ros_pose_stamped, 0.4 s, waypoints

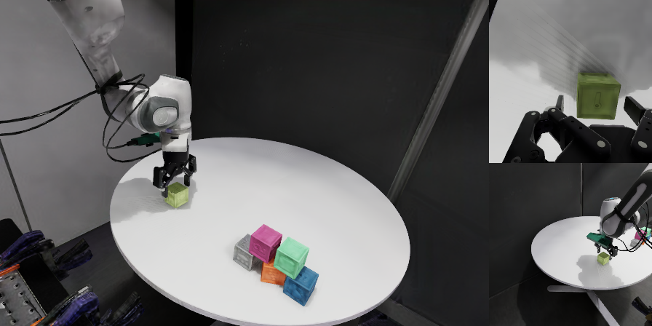R 552 49 45, -2 -1 -100, 100 3 -2, 88. Camera 105 -494 517, 74 50 -45, 60 -79 11
pose: {position: {x: 0.5519, y: 0.0487, z: 0.0446}, orientation: {x: -0.697, y: -0.717, z: 0.013, w: 0.003}}
gripper: {position: 0.0879}

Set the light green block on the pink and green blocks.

pose: {position: {x: 0.5571, y: 0.0515, z: 0.0268}, orientation: {x: -0.697, y: -0.717, z: 0.001, w: 0.003}}
gripper: {position: 0.0332}
